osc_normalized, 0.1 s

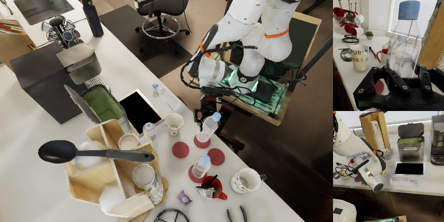R 480 -15 172, 87 48 -10, 49 -87 12, 60. Camera 878 29 923, -43 -29 -85, -56 83 0

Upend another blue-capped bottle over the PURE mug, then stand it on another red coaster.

[-0.019, 0.000, -0.042, 0.031, 0.030, -0.001, 0.53]
